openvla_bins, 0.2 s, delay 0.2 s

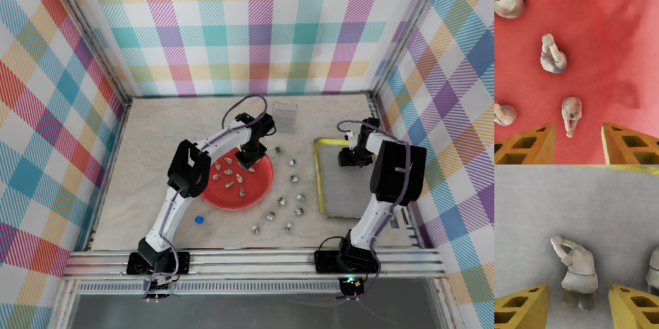R 402 -9 1067, 1 27 96, 100 -6 1, 42. L 18 -4 1042, 5 48 88, 75 -60 29, 33. Camera 946, -2 -50 -86

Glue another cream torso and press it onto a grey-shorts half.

128 129 128 128 128 128 119 127 131 132 126 127 129 89
